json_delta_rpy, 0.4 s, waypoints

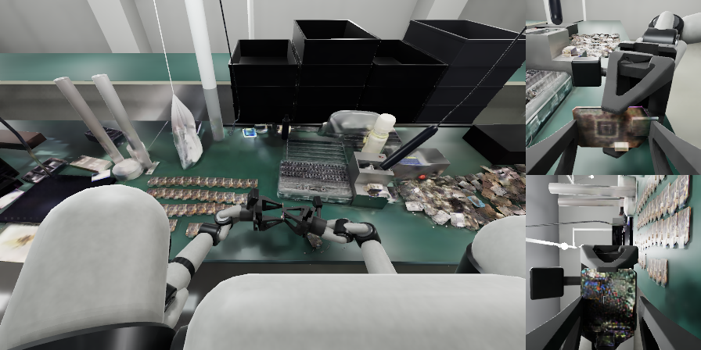R 437 -12 117, 41 91 0, 0 0 -100, 41. L 439 4 120, 0 -100 -1, -100 0 1, 54. Base. Camera 66 61 694, 69 0 -72, 0 -100 0

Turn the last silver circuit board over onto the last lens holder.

{"right": {"position": {"x": 0.8, "y": 0.1, "z": 2.0}, "rotation": {"roll": 0.3, "pitch": -0.1, "yaw": -0.1}, "grip": 0.29}, "left": {"position": {"x": -0.1, "y": 0.2, "z": -0.2}, "grip": 0.49}}
